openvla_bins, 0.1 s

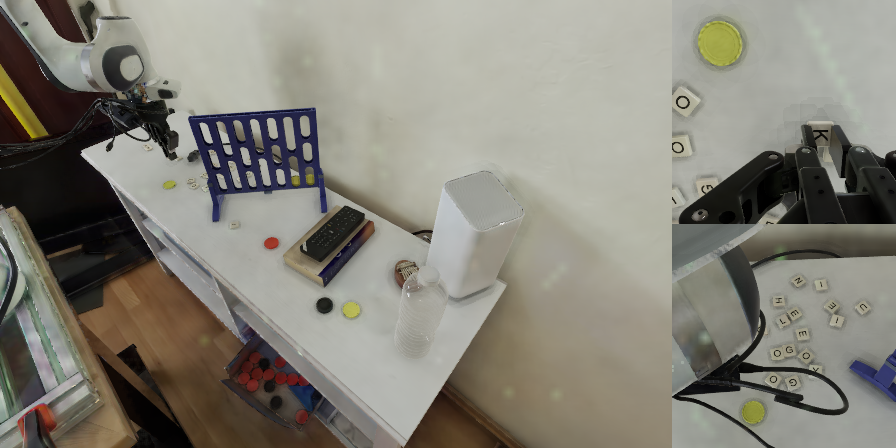R -475 -200 985, 2 72 70, -79 -42 45, 18. Camera 569, -3 -72 -70

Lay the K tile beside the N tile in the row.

120 123 131 129 149 149 1
